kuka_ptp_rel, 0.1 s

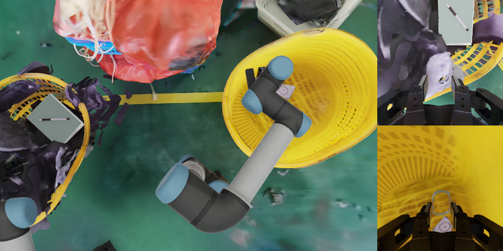R joints -251 -95 108 -102 -90 -136, 272 -681 268, 0 0 -100, 91 -42 0, 28. L joints -203 -95 83 -85 -99 -39, 474 202 455, 5 -20 -98, 25 -95 20, 35. Camera 194 -284 1460, 9 -6 -99, -54 -84 0

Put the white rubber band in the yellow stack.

R: PTP_REL {A1 -1.27, A2 1.67, A3 2.14, A4 -3.80, A5 0.00, A6 -1.27}
R: GRIP(0.0)
L: GRIP(35.1)
